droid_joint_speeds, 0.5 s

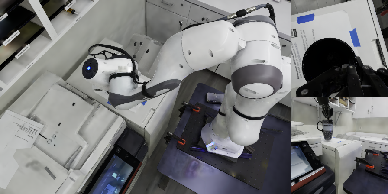R joints 21 2 -6 -127 -19 114 -45, 466 52 160, -16 -35 -92, -93 37 2, 8. Camera 199 413 1020, 19 -38 -90, -89 -45 0

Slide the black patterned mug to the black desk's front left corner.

[0.09, -0.27, 0.12, -0.31, 0.07, -0.02, 0.24, 1.00]
